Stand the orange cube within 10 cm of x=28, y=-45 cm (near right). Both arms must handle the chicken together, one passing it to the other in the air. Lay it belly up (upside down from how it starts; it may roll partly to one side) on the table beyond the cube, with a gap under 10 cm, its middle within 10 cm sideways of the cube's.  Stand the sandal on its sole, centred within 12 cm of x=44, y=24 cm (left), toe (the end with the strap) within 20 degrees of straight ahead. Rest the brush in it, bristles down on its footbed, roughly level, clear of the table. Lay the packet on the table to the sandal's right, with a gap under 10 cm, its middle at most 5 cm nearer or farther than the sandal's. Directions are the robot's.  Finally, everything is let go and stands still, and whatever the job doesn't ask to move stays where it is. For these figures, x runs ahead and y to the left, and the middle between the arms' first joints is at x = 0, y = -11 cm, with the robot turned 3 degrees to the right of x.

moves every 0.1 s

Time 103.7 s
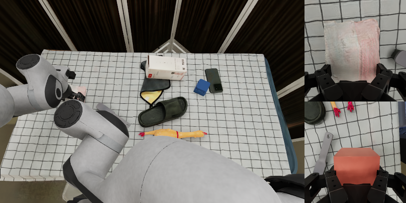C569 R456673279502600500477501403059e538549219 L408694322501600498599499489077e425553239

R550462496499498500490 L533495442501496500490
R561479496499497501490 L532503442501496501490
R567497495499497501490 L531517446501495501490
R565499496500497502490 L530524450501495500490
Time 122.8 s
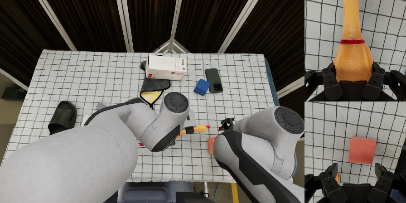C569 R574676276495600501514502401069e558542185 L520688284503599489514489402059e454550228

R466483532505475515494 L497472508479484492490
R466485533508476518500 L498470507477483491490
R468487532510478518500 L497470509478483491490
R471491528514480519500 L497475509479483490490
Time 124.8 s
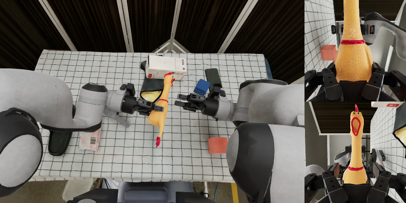C569 R529664315403499526499600499066e558563249 L514664301597499475499400500058e432563255

R504501499
R499502499 L499502499
R499503500 L499501499
R501502500
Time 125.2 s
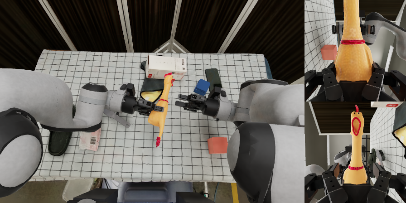C569 R529664314403500525499600499066e558563249 L514664301597500475500400501058e432563255

hold
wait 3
R488500503500501500500
R475500506500502500500
R468501506
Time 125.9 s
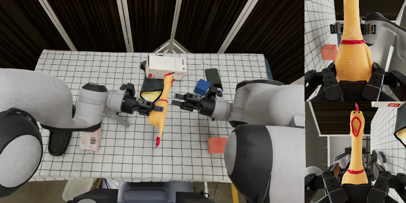C569 R523665316404500527499600499066e556563248 L514664301597500475500400501058e432563255

R473500505
R483499505
R484499505
R488499503499501500460
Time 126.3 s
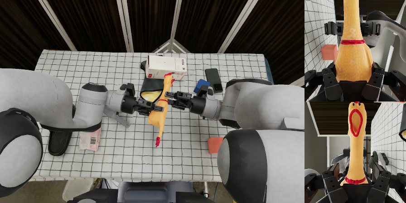C569 R515665318404500527499600499064e553562247 L514664301597500475500400501058e432563255

R494499502499501500460
R501499500500501500460
R502499500500500500460
R500499499500500500460
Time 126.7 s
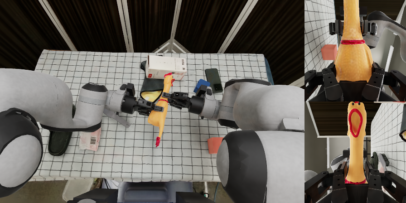C569 R515665318404500528499600498032e553562247 L513664301597500475500400501058e432563255

R499499499500499500464
R499499500500500500472
R499499500500500500476
R499500500500500500476
R499500500500500500476
hold
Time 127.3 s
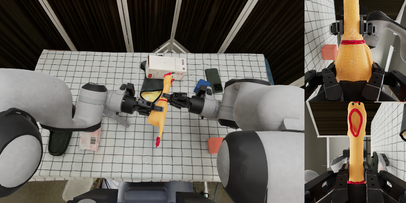C569 R514665318404500528499600498023e553562247 L513664301597500475500400501058e432563255

L501501500500500500526
L500501500500500500526
L500501500500500500526
L500501500500500500520
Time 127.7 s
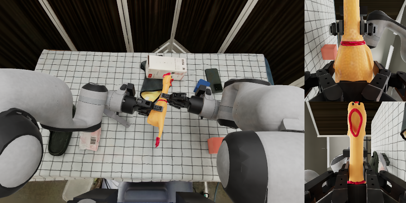C569 R514665318404500528499600498023e554562247 L514664301597500474500400501077e431563255

R520500496 L483501505500500500512
R537500491499501499490 L466500509
R549505488493507492490 L447501512500497504475
R547510488487514484490 L442503511499494508475
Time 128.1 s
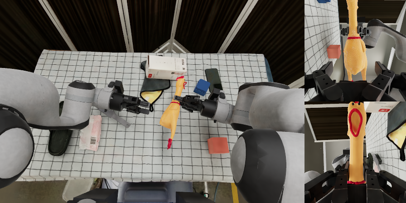C569 R530667315407510535507599491023e558559243 L498666306598504478504400501077e428562253

R535511488484517480490 L458505506498489516478
R531510489484517480490 L474507502497485522487
R534514492484517480490 L483509500497483525500
R535514492484517480490 L481509501497483524500
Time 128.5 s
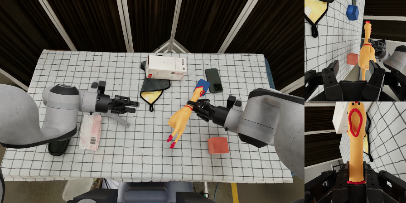C569 R545673311427546551529588462023e560547222 L485669308594535499535407509060e429551237

R534513491483517481490 L476511504497483524500
R535514490483518481490 L476511503497483524500
R535516491482517482490 L478510502496483524500
R535517491480517484490 L478511502495483524500
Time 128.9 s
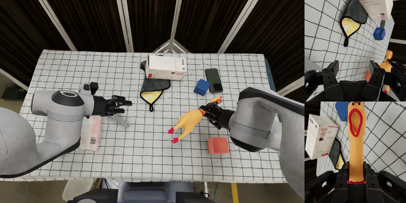C569 R561680307458575550535565432023e561544212 L474674310573566518561425526060e434545222

R536519491478517487490 L476513503493483523500
R537520492478517488490 L475514502492483523500
R533521492478516492490 L475514502489483522500
R520513496486510495490 L486508501493491512500
